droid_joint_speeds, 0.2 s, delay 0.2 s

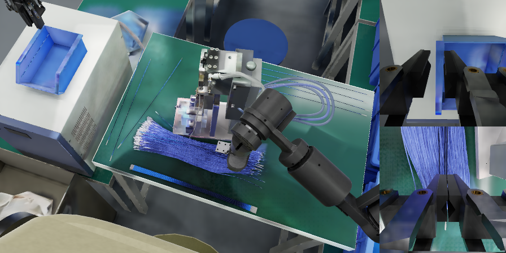R joints -34 98 27 -78 34 103 -24, 409 -61 56, 25 -1 -97, 97 0 25, 1. L joints -161 -67 125 -42 -42 104 -4, 561 579 199, 0 0 -100, 1 -100 0, 16. Camera 69 -40 938, 40 13 -91, 32 -95 0

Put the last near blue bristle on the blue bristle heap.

[-0.02, 0.01, -0.02, 0.02, -0.02, -0.03, 0.00, 1.00, 0.00, 0.00, 0.00, 0.00, 0.00, 0.00, 0.00, 0.77]
